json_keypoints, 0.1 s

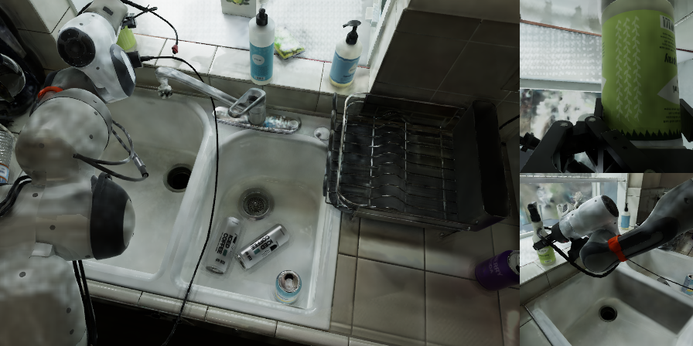R 868 337 181, 80 35 -48, -41 91 0, 67. Camera 184 -258 828, 45 13 -88, 27 -96 0
{"arm": {"points": [771.7, 294.8, 239.2, 885.5, 297.3, 181.4, 850.1, 377.2, 181.1]}}

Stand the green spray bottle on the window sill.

{"arm": {"points": [771.0, 294.9, 236.2, 888.2, 288.0, 177.0, 844.7, 386.4, 177.0]}}
